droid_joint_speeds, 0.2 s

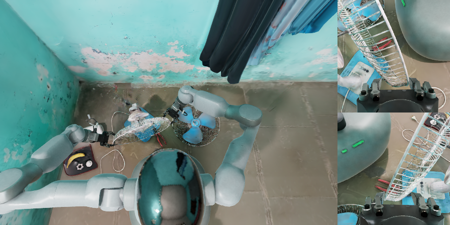R joints 24 60 -73 84 19 7 -64, 409 12 325, -28 39 -88, 62 77 14, 58. L joints 56 14 14 -108 -23 -18 44, 277 355 326, 5 -48 -88, -98 15 -14, 57. Camera 69 3 1450, 34 0 -94, -1 -100 0

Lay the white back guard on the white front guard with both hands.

[0.01, -0.04, 0.00, 0.04, -0.01, -0.01, 0.01, 0.46, 0.00, 0.00, 0.01, -0.02, 0.01, 0.01, -0.02, 0.46]
